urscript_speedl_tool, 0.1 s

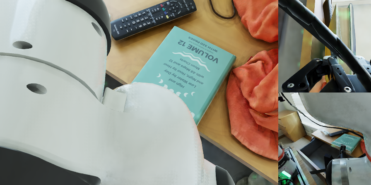R 47 799 269, -1 19 98, 7 -98 19, 26. Camera 862, 0 93 36, 100 0 0

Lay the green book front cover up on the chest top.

speedl(in_tool([-0.001, -0.028, 0.002, -0.04, 0.00, -0.04]), a=5)
rq_move(255)
